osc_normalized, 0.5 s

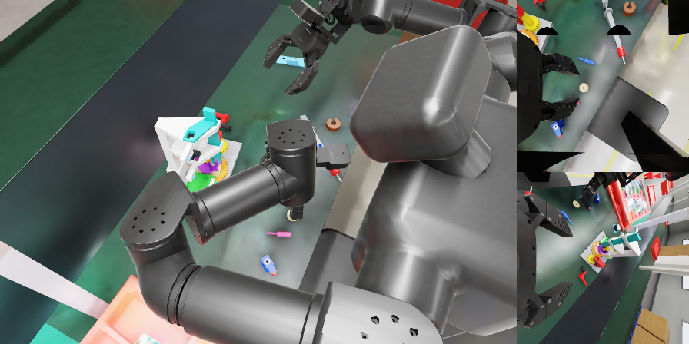R 400 -316 190, 40 58 -71, 83 -56 0, 107. L 215 -77 81, -2 -5 -100, -54 84 -3, 59. Camera 101 321 886, 25 -46 -85, -88 -47 0

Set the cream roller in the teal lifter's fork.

[0.000, 0.000, 0.000, 0.000, 0.000, 0.000, -1.00, -0.025, -0.008, -0.119, 0.037, -0.016, -0.036, -0.12]
